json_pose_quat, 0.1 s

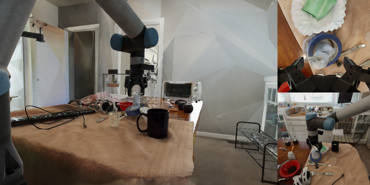R 596 106 123, -1 0 -100, -100 9 1, 85. Camera -11 -417 205, 76 64 -9, 64 -77 3
{"arm": {"position": [0.596, 0.106, 0.123], "rotation": [0.004, 0.675, -0.738, -0.002], "gripper": 0.085}}

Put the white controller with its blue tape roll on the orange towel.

{"arm": {"position": [0.597, 0.107, 0.144], "rotation": [0.000, 0.675, -0.738, 0.001]}}
